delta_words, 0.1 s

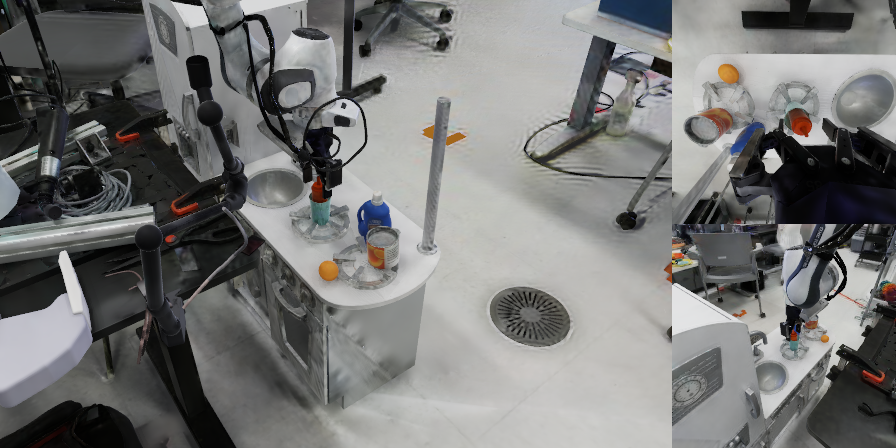R -41 764 1039, 0 100 0, -60 0 80, 69. Camera 865, 0 64 77, 100 0 0

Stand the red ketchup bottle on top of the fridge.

R right 2 down 2 near 1 close 40
